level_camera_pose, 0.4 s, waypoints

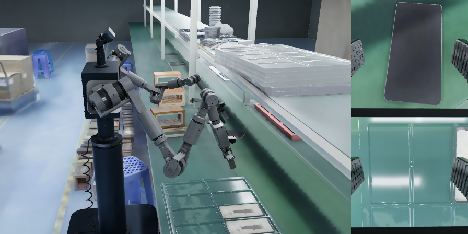R 230 688 1321, 34 94 5, 14 0 -99, 81. L 310 759 2006, 57 79 -22, -36 0 -93, 81. Camera 829, 0 34 94, 100 0 0
R558672580534594505514500401081 L577690751557579478464500407081

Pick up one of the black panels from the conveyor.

L581694747547585478459499409081
